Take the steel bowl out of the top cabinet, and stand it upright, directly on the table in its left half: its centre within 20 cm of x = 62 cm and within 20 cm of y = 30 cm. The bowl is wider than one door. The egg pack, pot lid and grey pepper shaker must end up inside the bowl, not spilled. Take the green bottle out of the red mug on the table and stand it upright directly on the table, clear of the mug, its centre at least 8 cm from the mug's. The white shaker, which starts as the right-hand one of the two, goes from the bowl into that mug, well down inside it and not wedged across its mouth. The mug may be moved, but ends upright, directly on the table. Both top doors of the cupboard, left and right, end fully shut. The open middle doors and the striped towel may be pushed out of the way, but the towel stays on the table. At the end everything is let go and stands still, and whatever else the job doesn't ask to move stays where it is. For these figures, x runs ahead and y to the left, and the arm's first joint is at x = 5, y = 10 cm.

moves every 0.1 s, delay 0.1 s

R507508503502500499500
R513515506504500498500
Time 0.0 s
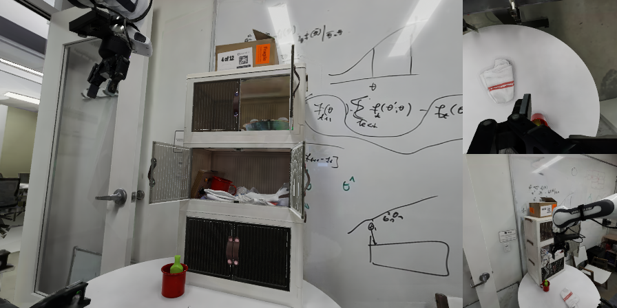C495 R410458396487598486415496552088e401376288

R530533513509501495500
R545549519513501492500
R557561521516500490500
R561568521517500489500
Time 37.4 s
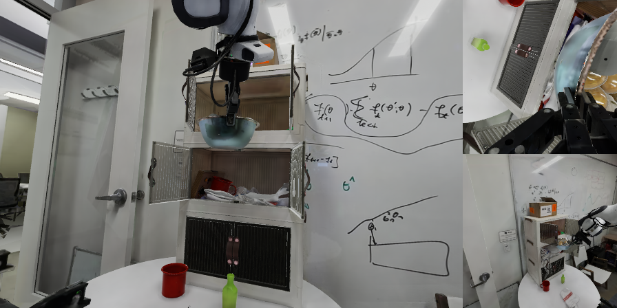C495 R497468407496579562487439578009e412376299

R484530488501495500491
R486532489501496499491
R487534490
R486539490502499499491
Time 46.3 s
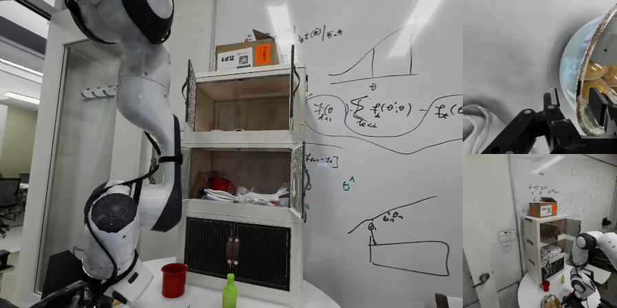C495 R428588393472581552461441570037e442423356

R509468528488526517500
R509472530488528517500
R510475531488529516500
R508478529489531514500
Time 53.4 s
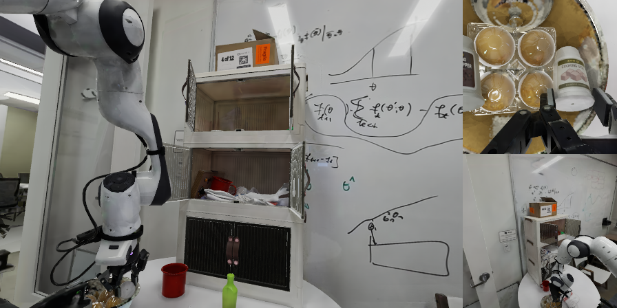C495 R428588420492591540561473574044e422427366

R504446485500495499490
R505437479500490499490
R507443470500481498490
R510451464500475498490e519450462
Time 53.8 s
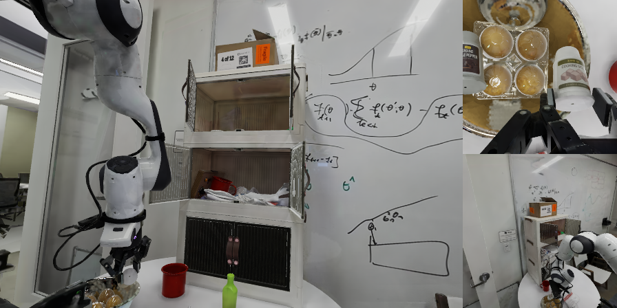C495 R430577418492592538555472579044e422419362

R512462459499470497490e520457463
R510469456498468497490
R506472456498466497490
R506473456498465497490
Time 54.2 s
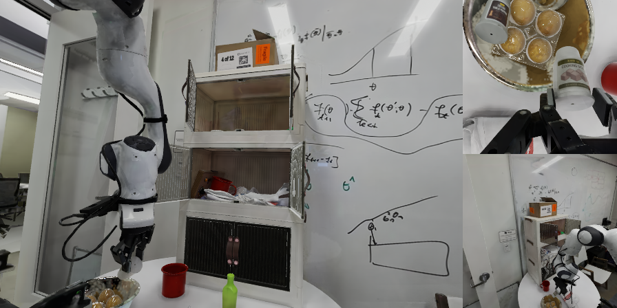C495 R436567409486594533528472592044e427408353

R506472457498466496490
R506472459498466496490
R508475476499468493490
R511479492499471490490
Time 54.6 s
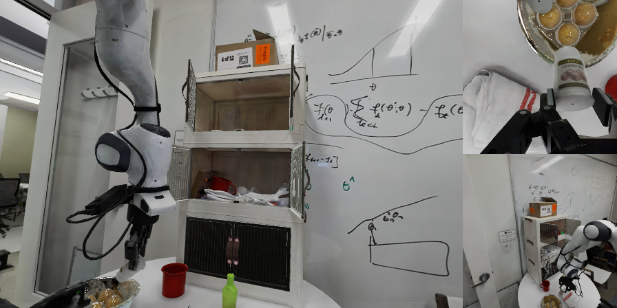C495 R442561400484596524492475596044e429402347

R518486517499475484490
R525493535499477479490
R527499549499479475490
R530504558499480473490
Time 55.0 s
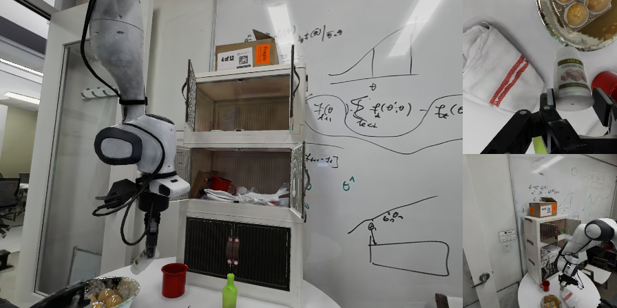C495 R450556406496598521463479590044e425399346

R529512557500479474490
R529517554500478476490
R523522546503475481490
R518525540505472485490
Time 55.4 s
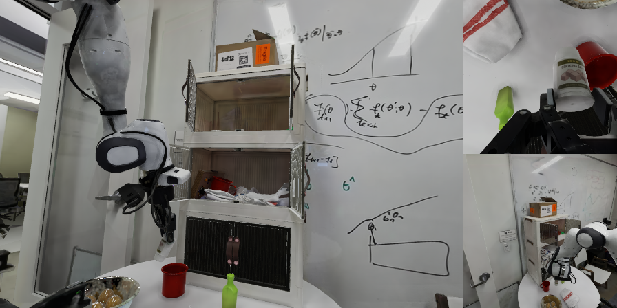C495 R456554425517595526440489580044e416406354

R512525534506469489490
R508525531507467492490
R506522531508467494490
R502521532508466494490
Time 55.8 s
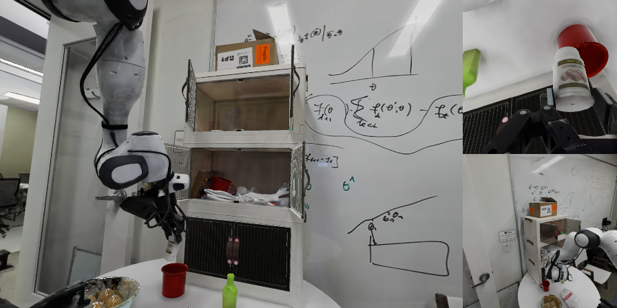C495 R457558437520590539418493557044e428415357

R499521533509466494490
R496521534509466493490
R495521534509466493490e549545491
R496521533509467493490
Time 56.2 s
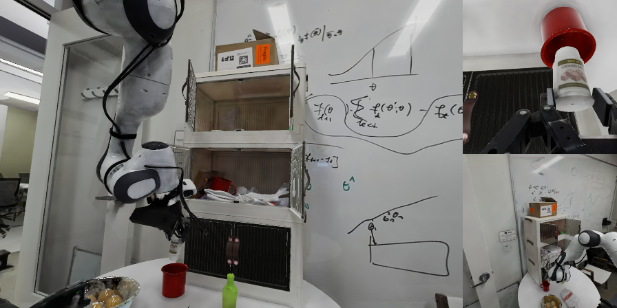C495 R456561448510584553404495526044e445424355

R498519526508473495490
R500517520506479496490
R501514512503487498490e520525493
R501511506501492499490
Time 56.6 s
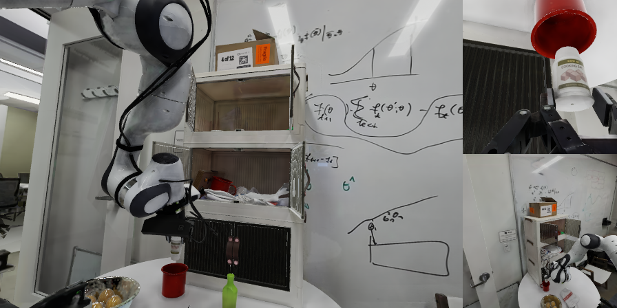C495 R454564455500579561400499502044e455433352

R500509502499495499490
R500507500498496500490
R500507499498497500490
R500507498498497500490
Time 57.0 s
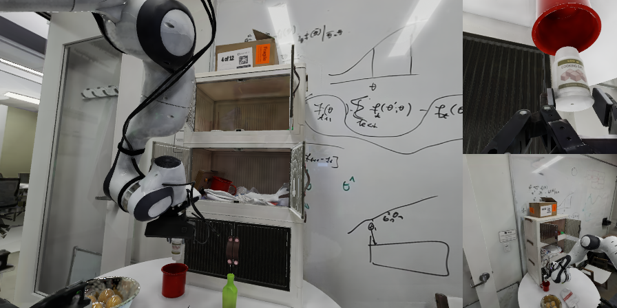C495 R454564457499578563400500499044e456436352

R500507497498497500490
R501506498498497500490
R502504498
R502502499
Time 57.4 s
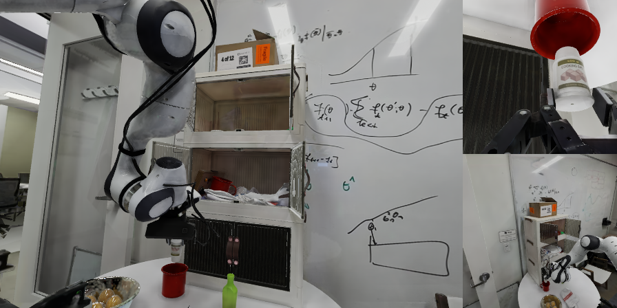C495 R454566457498579561400500496044e456436352

hold
hold
hold
hold
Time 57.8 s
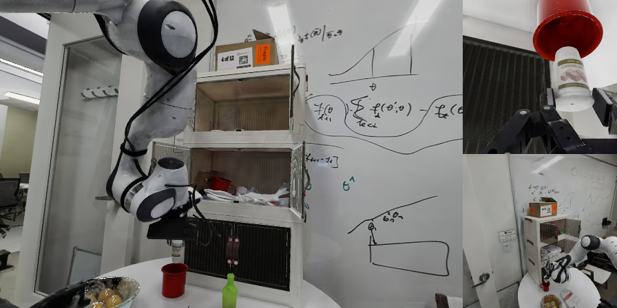C495 R455566457497579561400500495044e457437352

hold
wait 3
R500506499
R500513500
R500527500
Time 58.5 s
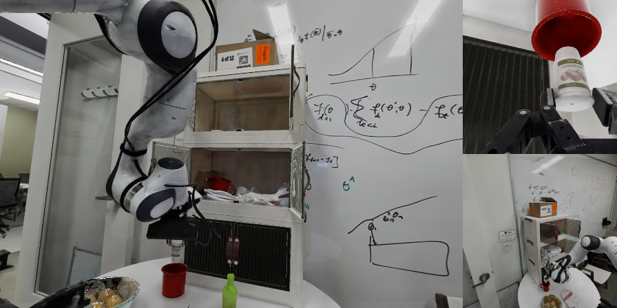C495 R454566457497579561400500495044e457437352

R501539502
R502546503
R504548504
R505542504
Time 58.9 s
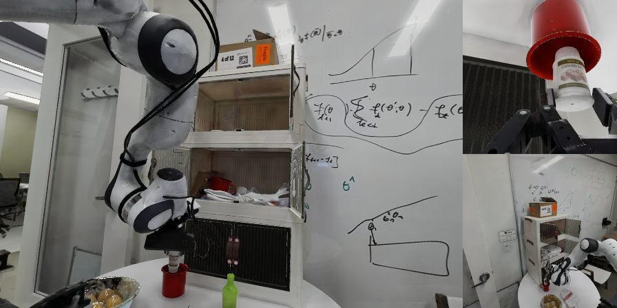C495 R453576456495580560400498495044e458445353

R506534505502501498490
R506522506502501497490
R506513506502501497490
R505506506502501497490
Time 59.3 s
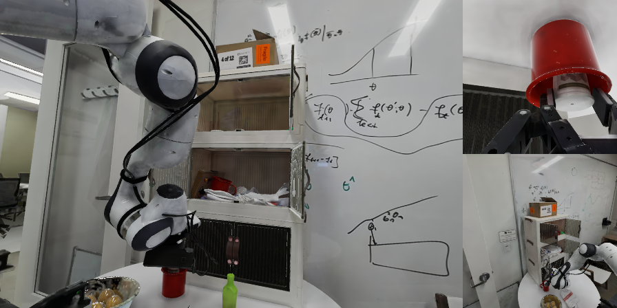C495 R453586455495580560400497495044e459454353

R504502505502501497490
R503500504502500497490
R502500504502500497490
R501500503502500497490
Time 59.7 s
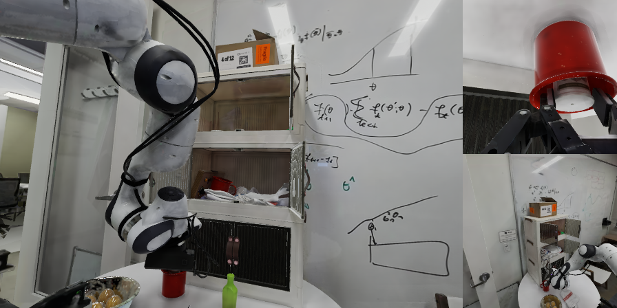C495 R454587456495580560400497495044e459456354

R501500502
R501500502
hold
hold
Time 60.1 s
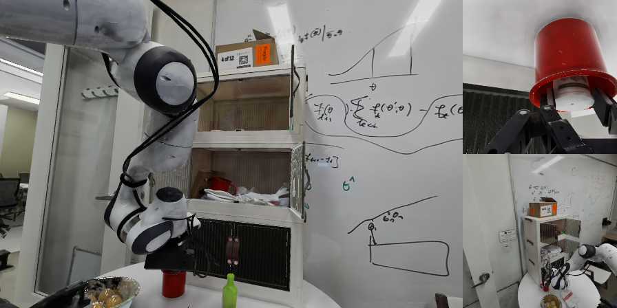C495 R454587457496579561400499495044e459456354

hold
hold
hold
hold
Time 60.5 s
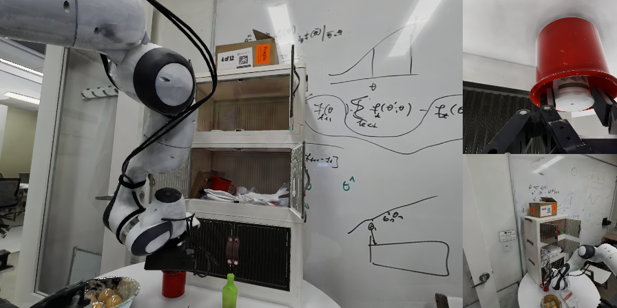C495 R454587457497579561400501495044e458457355

hold
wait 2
R500500499499501501514
R500500499499501501509
R500500499499501501509
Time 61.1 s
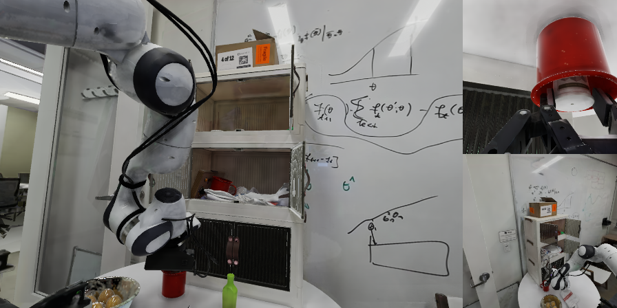C495 R454587457497579561400500495047e458457355

hold
R500494498
R500489496
R502474492
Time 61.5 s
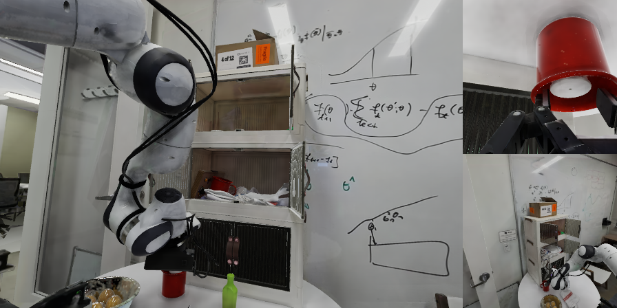C495 R455587457497579561400500496052e458456354

R503460488
R509443483498501500500
R516432479497503501500
R522424476497504501500
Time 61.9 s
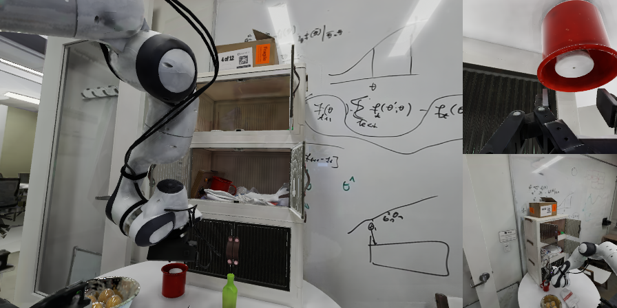C495 R457578458499578562400501497052e458449353

R524421473496504502500
R523421471494504502500
R522422470493504503500
R521423471493504503500
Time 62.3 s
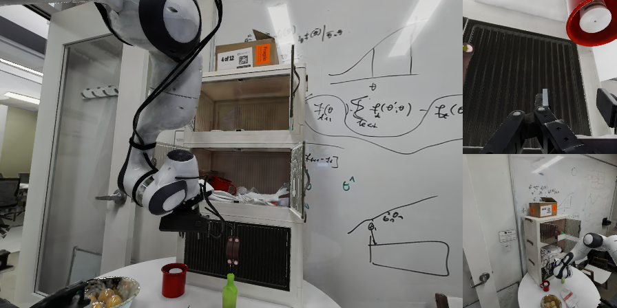C495 R468557456503578563400502503052e459430347

R520424471493504503500
R520425471494504503500
R520427471494504502500
R520428471494504502500
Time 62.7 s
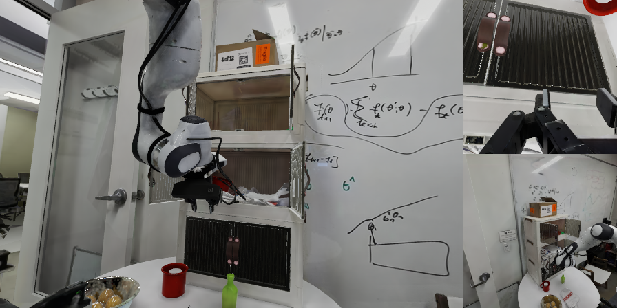C495 R478534453506579561400501510052e456412338

R520429471494504502500
R519429472494504502500
R520430472494504502500
R520430473494504502500
